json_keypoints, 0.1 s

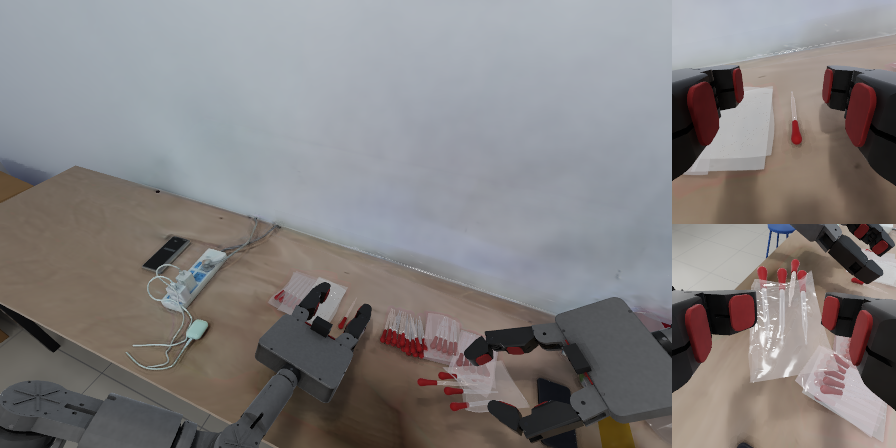R 391 -283 150, -1 83 -56, 100 2 1, 54. L 650 -17 77, 84 -38 -38, -47 -86 -20, 106. Base. Camera 133 0 805, 75 0 -66, 0 -100 -1
{"right": {"points": [392.7, -382.8, 216.9, 354.1, -284.2, 149.5, 428.0, -282.6, 149.9]}, "left": {"points": [548.7, 28.7, 122.7, 620.0, -70.5, 64.2, 679.8, 37.4, 89.6]}, "base": [0.0, 0.0, 0.000]}

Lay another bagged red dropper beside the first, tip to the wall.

{"right": {"points": [392.8, -382.8, 216.9, 359.5, -284.0, 149.5, 422.6, -282.7, 149.8]}, "left": {"points": [549.6, 27.3, 129.1, 620.8, -72.2, 71.1, 682.3, 32.6, 102.6]}, "base": [-0.2, 0.0, 0.000]}
